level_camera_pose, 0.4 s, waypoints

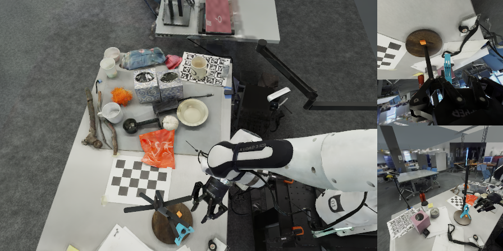R 42 892 107, -45 65 -61, 64 -24 -73, 50. Camera 1085, 1 89 46, 100 -1 0
R510723277455565439564476427050

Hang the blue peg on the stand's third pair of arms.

R501738266456565438565475428050
